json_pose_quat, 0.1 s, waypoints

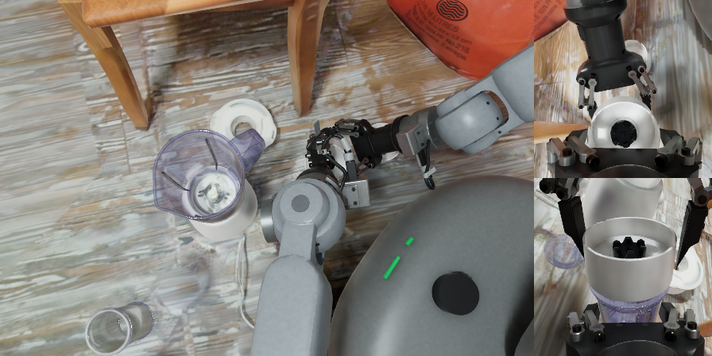R 400 -97 89, 52 43 -74, 84 -41 35, 69. L 385 -67 159, 13 -48 -87, -71 56 -42, 88. Camera 345 157 1007, 12 -15 -98, -77 -64 0
{"right": {"position": [0.400, -0.097, 0.089], "rotation": [0.026, -0.757, -0.543, -0.362], "gripper": 0.069}, "left": {"position": [0.385, -0.067, 0.159], "rotation": [0.037, 0.394, -0.883, 0.254], "gripper": 0.088}}

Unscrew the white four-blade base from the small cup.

{"right": {"rotation": [0.027, -0.760, -0.540, -0.360], "gripper": 0.028}, "left": {"position": [0.384, -0.067, 0.164], "rotation": [0.037, 0.390, -0.883, 0.259], "gripper": 0.047}}
